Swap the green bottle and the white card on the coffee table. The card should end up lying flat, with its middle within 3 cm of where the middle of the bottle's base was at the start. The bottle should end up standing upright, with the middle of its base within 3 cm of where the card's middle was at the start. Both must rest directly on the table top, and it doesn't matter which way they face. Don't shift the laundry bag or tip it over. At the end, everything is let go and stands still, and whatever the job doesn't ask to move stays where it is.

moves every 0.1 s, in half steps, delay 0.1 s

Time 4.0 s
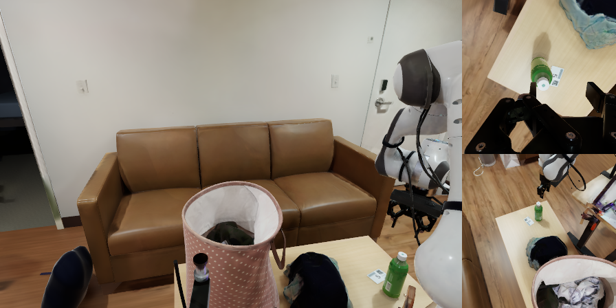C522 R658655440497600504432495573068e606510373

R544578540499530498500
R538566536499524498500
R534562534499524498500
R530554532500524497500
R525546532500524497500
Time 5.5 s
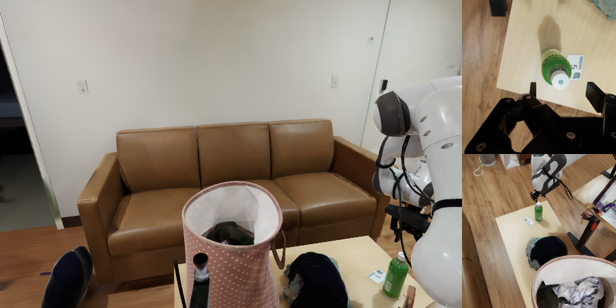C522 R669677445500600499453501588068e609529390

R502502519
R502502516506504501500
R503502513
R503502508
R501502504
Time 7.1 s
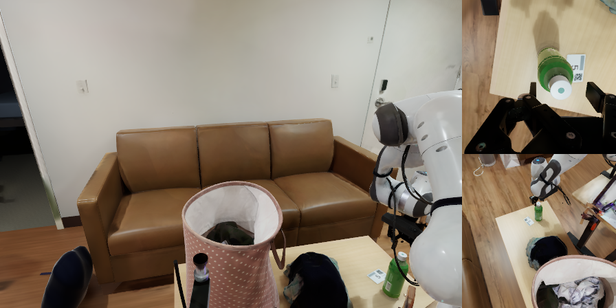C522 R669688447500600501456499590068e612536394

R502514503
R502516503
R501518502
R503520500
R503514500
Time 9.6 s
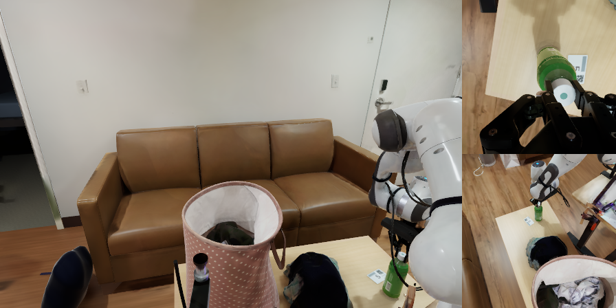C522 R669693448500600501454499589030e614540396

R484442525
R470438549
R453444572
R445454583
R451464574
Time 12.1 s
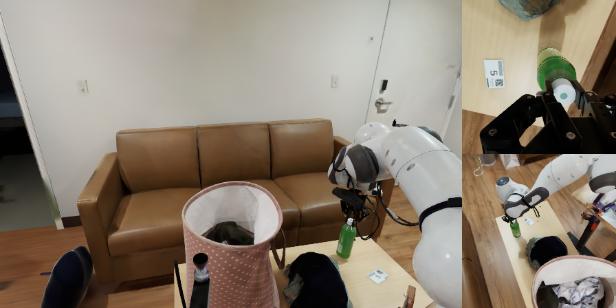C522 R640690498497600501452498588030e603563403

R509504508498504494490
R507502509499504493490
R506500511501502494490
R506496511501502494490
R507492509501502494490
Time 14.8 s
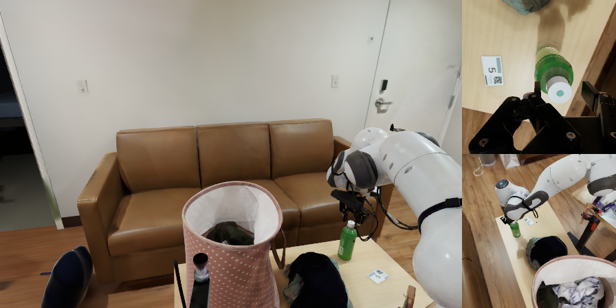C522 R641692499500600501453499588067e603566403

R499510496
R499506498
hold
hold
hold
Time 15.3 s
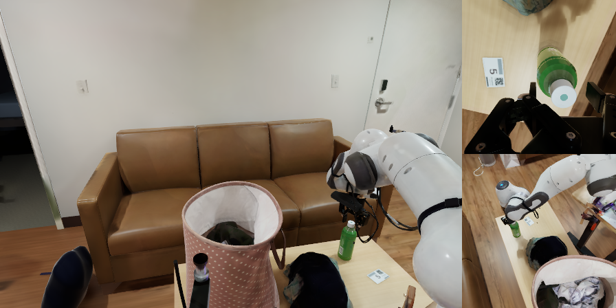C522 R641693498500600501453500588068e603567403

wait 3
R499468498
R499436498
R507408487
R518386471
R532406437
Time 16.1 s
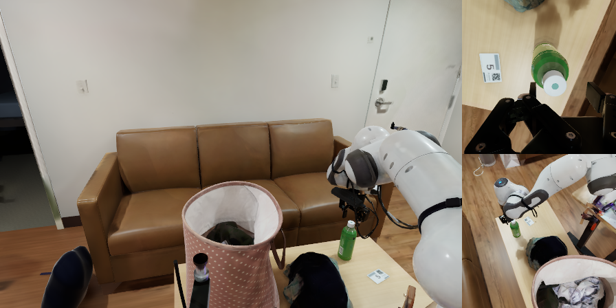C522 R642687501501600503454497589068e604564403

R544434410494500502500
R544460394492498503500
R548482389494496502500
R550492395
R548496402
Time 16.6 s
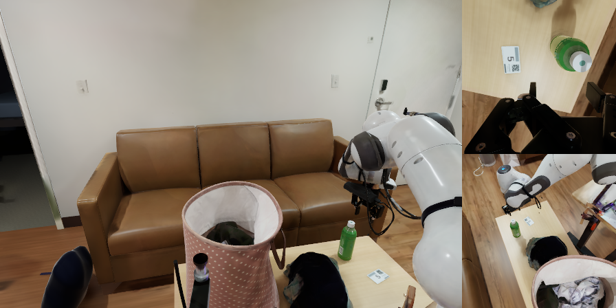C522 R652679491501600501455500590068e605553401

R543512408
R539524414
R532532424504496505500
R520550438504496505500
R512564450504498505500
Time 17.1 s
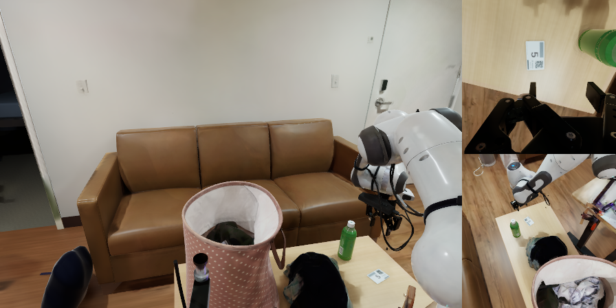C522 R663685477502600499455502589068e608550400

R509572463505498504500
R506584472505496504500
R507592477504496502500
R508590484
R509592493506496501500
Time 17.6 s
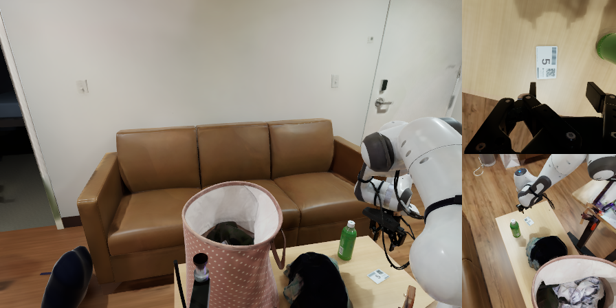C522 R665699470501600498455502589068e612556401

R510594500506496501500
R511592501507496502500
R511596504507498502500
R511598507507498502500
R509596508506496501500
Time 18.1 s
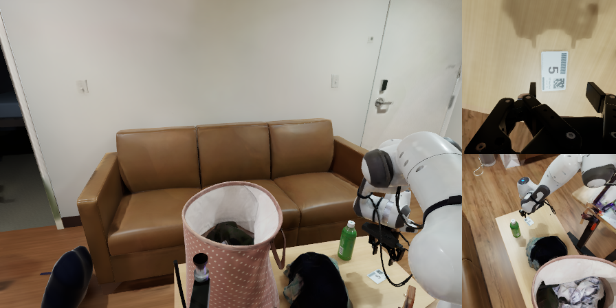C522 R666716467500600498455502589068e616569402

R509590511506496501500
R507578512506498501500
R505566514507498499500
R505552514507500499500
R505538514507500499500
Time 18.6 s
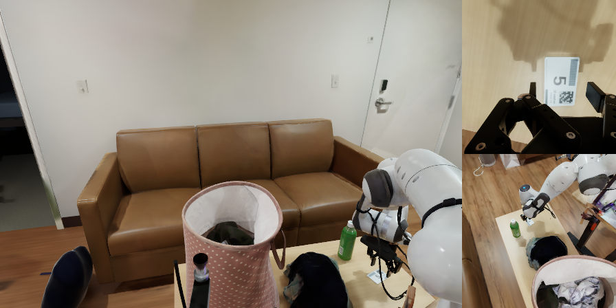C522 R667730467500600498453502589068e618582401

R504530515506500501500
R503524513
R503524510
R503524508
R502520506
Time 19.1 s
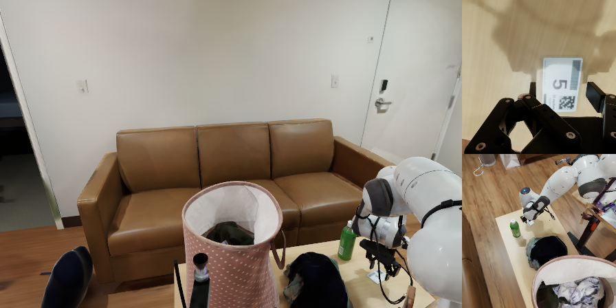C522 R667736468501600499453501588068e619589400

R501518504
R501518504
R499514506
R500508503e514506495
R500504503e513502497
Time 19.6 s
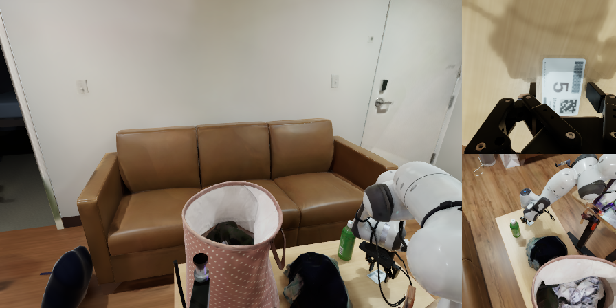C522 R667739468500600500453500588068e620592399

hold
R504500502
hold
hold
hold
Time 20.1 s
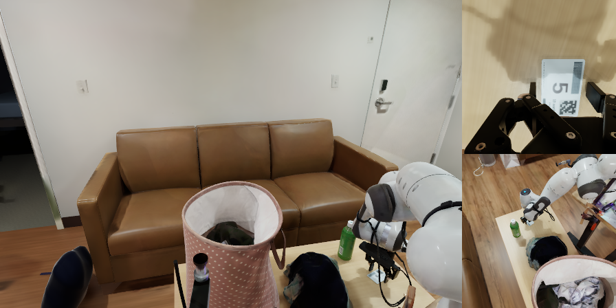C522 R667739468500600500453500589068e621592399

R500504500502500499494
R500508500500500500494
R500508500500500500490
R502508499500500500494
R502506499
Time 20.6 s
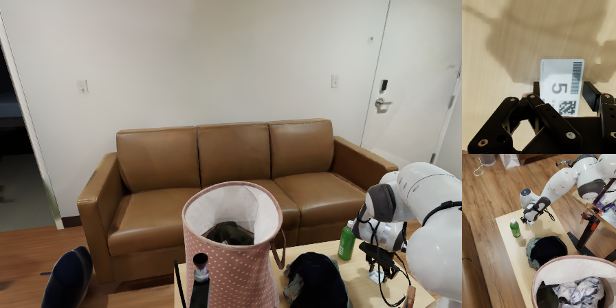C522 R667739469500600501453499589056e621593399

R502506496
R500506497
R500506497
R500506497
R500506497
R500506497
R500506497
R500506497500500500490
R500506497500500500490
R500500500500500500493
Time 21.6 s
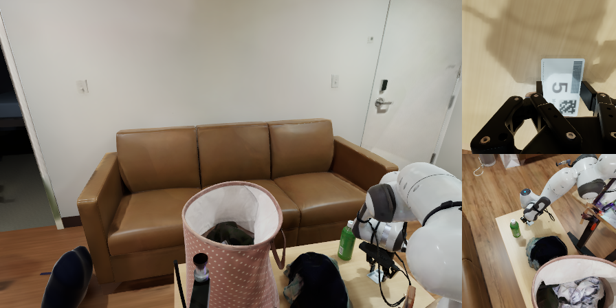C522 R668739469500600501454499589052e622593399

R500500500500500500494
R500500500500500500494
R500500500500500500494
R499478498500500500460
R499458496
R500452474
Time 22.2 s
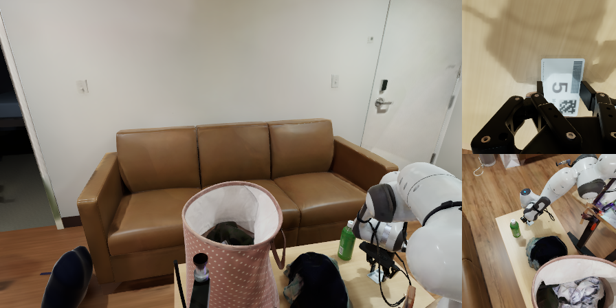C522 R668739469500600501454499589052e622592399

R501446449
R498448426
R492450412
R489454407
R486458410
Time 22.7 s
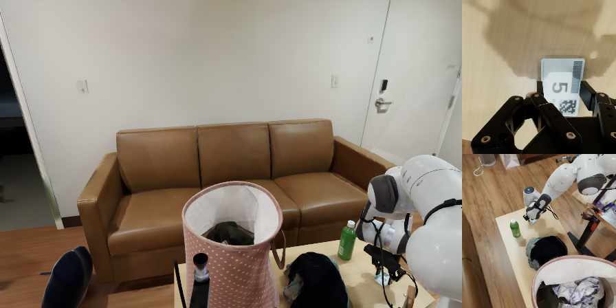C522 R671737460502600502454500589052e623585400

R483460427
R484464437
R484466447
R484468454
R486474465
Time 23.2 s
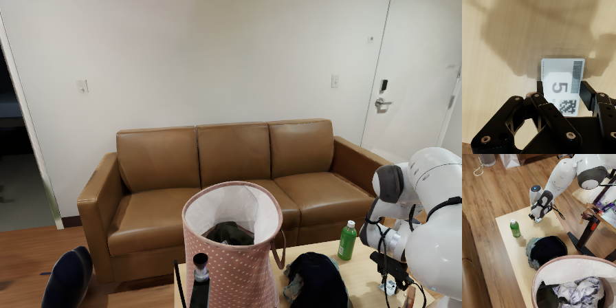C522 R671737451501600501454500589052e625580400

R486478475
R488482484
R489482489
R491488489
R493492491
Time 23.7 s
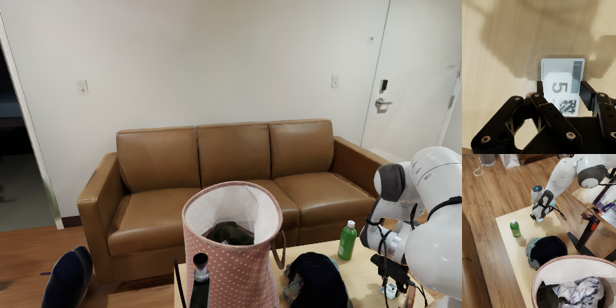C522 R670738449501600501454500589052e626580400

R494494489
R495492491
R497490492
R498488497
R498486497
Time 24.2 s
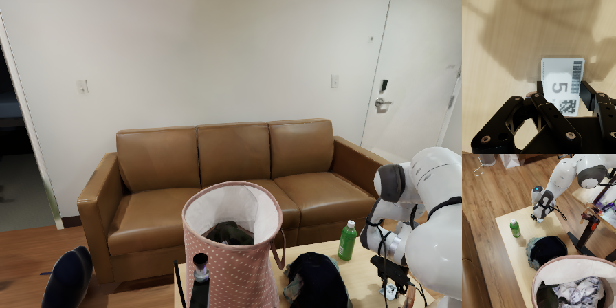C522 R669739448500600500454500589052e626580400

R498486497
R496486495
R496486495
R495488494
R495488496
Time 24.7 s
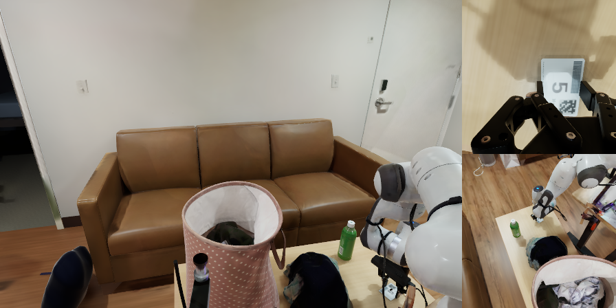C522 R670738448500600501454499589052e626580400

R496492498
R499496498
hold
hold
hold
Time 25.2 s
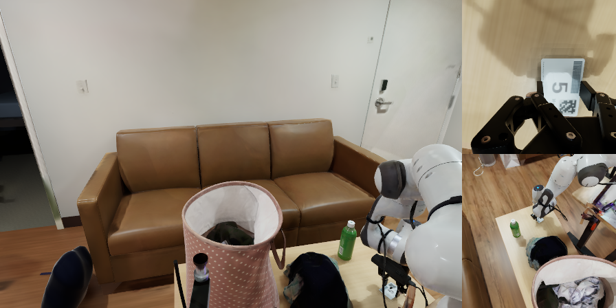C522 R669737448500600501454499589052e626578400

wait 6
R501512502
R501522502
R501522502
R501520502
R502518506
R503514510
R503514510502500499516
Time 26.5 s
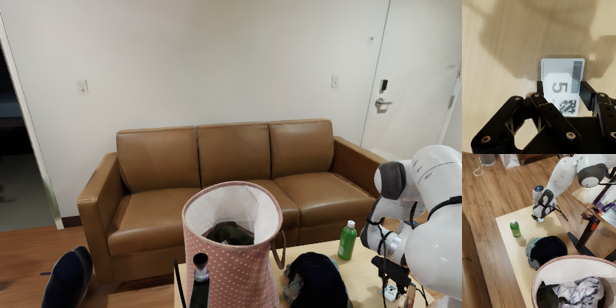C522 R669738446499600500454499589052e626579400

R503514510502500499516
R503512508502500499516
R502510506500500500509
R502506503
hold
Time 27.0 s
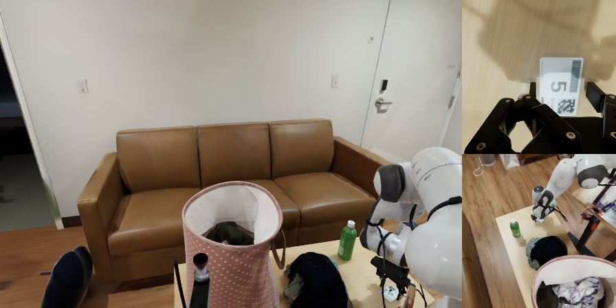C522 R669739447500600501453499588068e626580400

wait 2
R500496497
R500496497
R500498497
R500462497
R500428497
R494386505
R485354507
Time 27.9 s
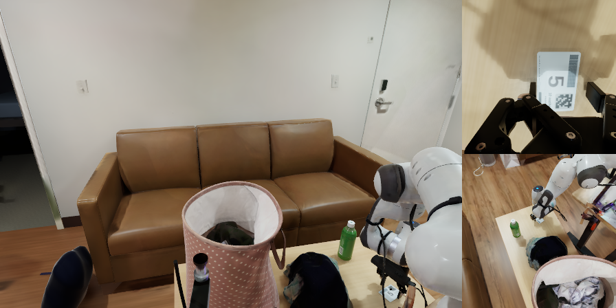C522 R670737449500600502454498589068e625578400

R468340515
R454336518494500502500
R441346528494500502500
R435358533493500501500
R432370540493500501500
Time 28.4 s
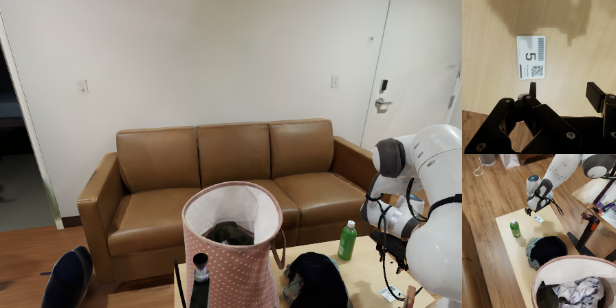C522 R668712460500600504454496589068e620560400

R434378546493500501500
R438384551493500501500
R442386553493500501500
R444390561493500501500
R444394571
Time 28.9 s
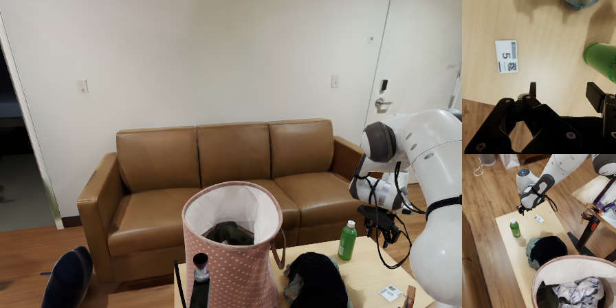C522 R657692473500600503454497589068e610548399

R447416575
R450436572
R455454566
R458486566
R460512569
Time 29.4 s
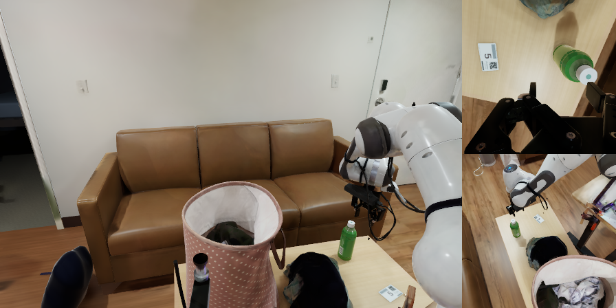C522 R647677488498600503455497589068e605546399

R466532567496498495500
R477556548496498495500
R486564531496498495500
R494564518
R497554512
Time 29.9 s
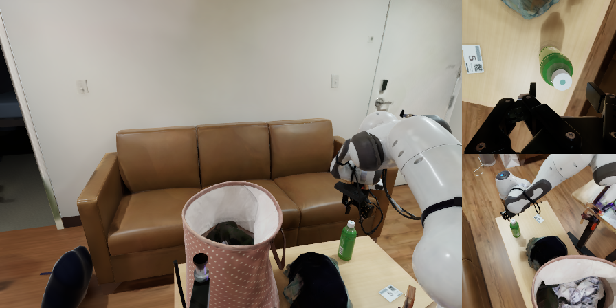C522 R641683496499600502454498589068e604555402

R499538511
R499528511
R500522510
R500522510
R499522508
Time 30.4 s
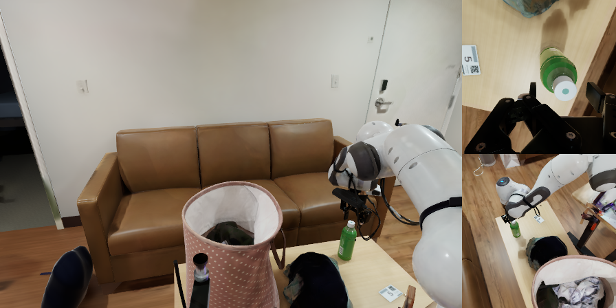C522 R642689497500600501454499589068e604561403

R498524507
R496522508
R496518508
R495512509
R495506509
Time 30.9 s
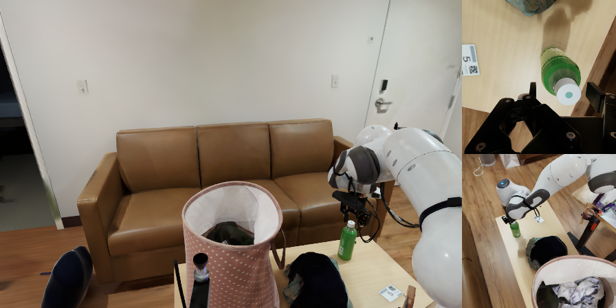C522 R642692497501600500454500589068e604564403

R493504508
R493502508
R495504506
R497504502
hold
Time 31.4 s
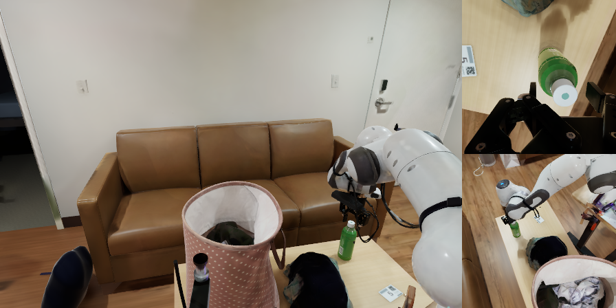C522 R641692498500600501454499589068e605565403

hold
hold
hold
hold
R500498500500500500460
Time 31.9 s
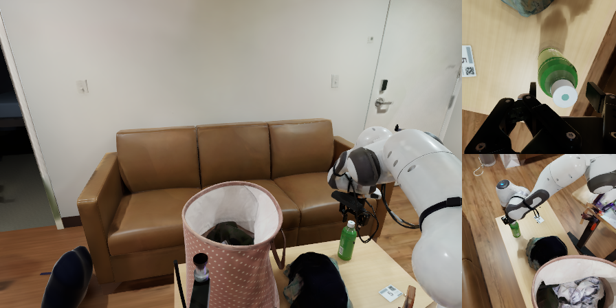C522 R641693498500600501454499589068e605565403

R500498500500500500460
R500498500500500500460
R500498500500500500460
R502498499500500500460
R502498499500500500465
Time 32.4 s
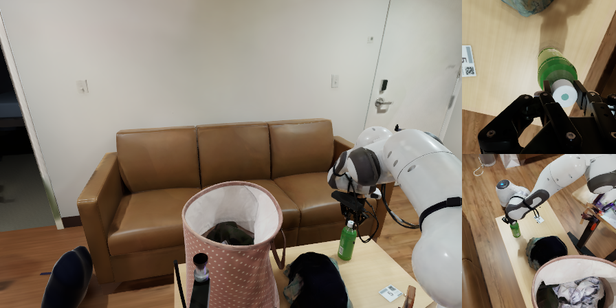C522 R641693498500600501454499589030e605565403

R502500499500500500470
R502500499500500500470
R500500497500500500470
R500500497
R500500497
R500500497
R500500497
R499472498
R499446498
R520440477
R541436455
R560444433
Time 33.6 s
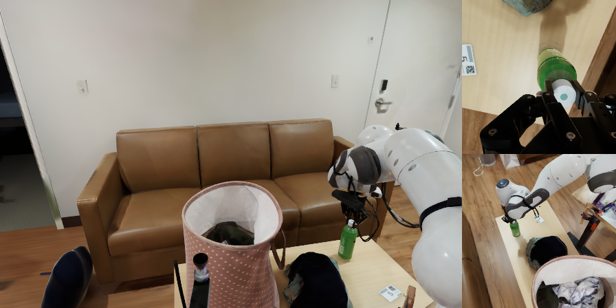C522 R643690497500600501455499589030e606562403

R568452422
R559460426
R555466424
R553468425
R545468434
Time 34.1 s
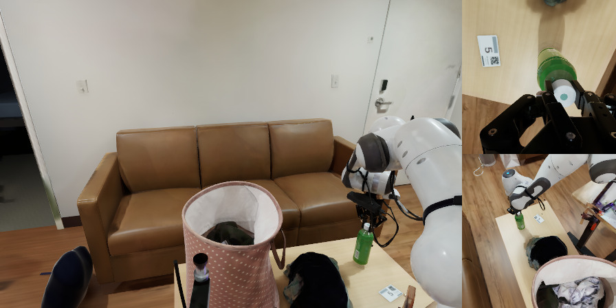C522 R656688484501600499455501589030e609554401

R547470433
R543472438504496502490
R540474444505498504490
R523472462505498504490
R518476471505498504490
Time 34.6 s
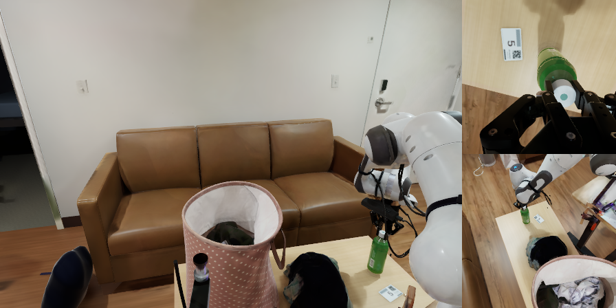C522 R666689474502600498455503589030e613550399

R514476476508498504490
R509478483508498504490
R504484489508498504490
R498488497508498504490
R494492502508498504490
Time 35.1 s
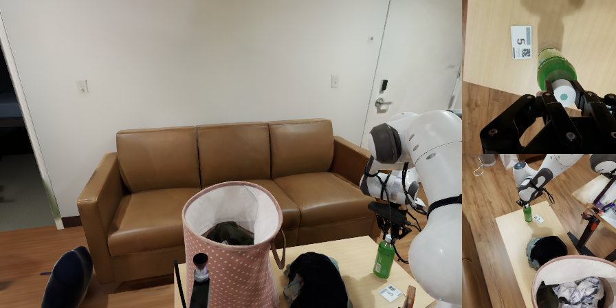C522 R669690470501600498454503589030e614549399

R494494505507498502490
R496496505507500502490
R501500507507500502490
R503504508507500502490
R503500508506498501490
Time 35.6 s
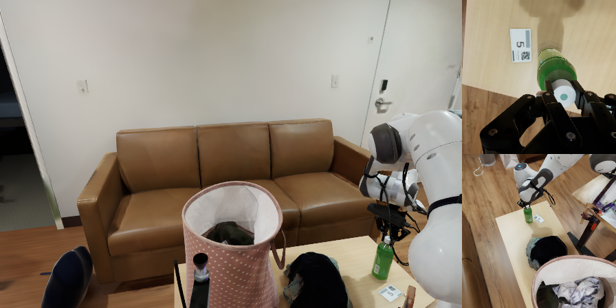C522 R668691469500600498454502589030e615549399

R505496509507498499490
R504492512507498499490
R504490515508498501490
R504490512507498502490
R504490512507498502490
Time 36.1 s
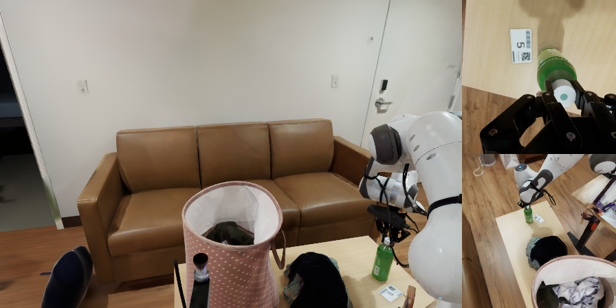C522 R668693469500600498454502589030e615550399

R505490509
R503490508
R501492504
R500492503
R498492501
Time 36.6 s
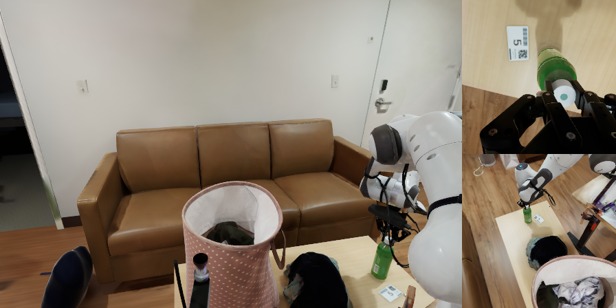C522 R668692470500600501453499589030e615550399

R498492501
R498494501
R499496498
R498498497
R499500496
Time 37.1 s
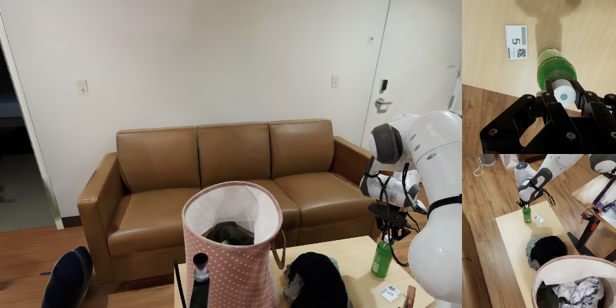C522 R669691471500600501453499588030e615550399

R498500494
R498500494
R498500494
R498500494
R498500494
R499500496
R498500497
hold
R499506498
R499514498
R500512500
R500512500
R500510503502500499538
R501510504502500499538
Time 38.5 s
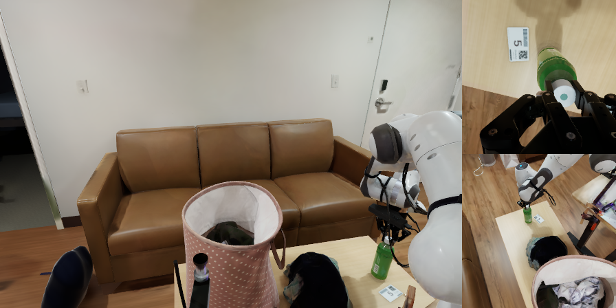C522 R668692469499600500454499589030e615550399

R499510506502500499538
R501512504502500499529
R500514503500500500520
R500514503500500500510
R501514502
